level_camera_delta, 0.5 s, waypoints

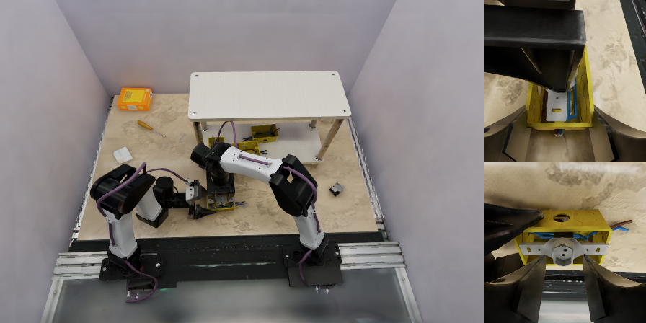R -51 915 378, -1 100 5, 100 1 9, 43. L -85 953 369, 98 19 11, 12 -1 -99, 60. Camera 983, 2 87 50, 100 -3 0

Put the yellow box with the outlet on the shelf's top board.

R499485504500523497501 L500500500500500500459
